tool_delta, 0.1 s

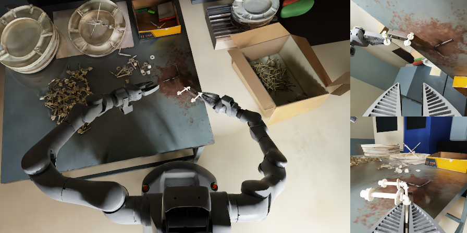R 154 1333 625, -79 24 57, 58 -1 81, 5. L -113 1148 593, 71 46 53, -70 36 62, 36. Camera 1389, 0 94 34, 100 0 0

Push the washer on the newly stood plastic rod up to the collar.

R494499501499499495495 L500500500500500500501
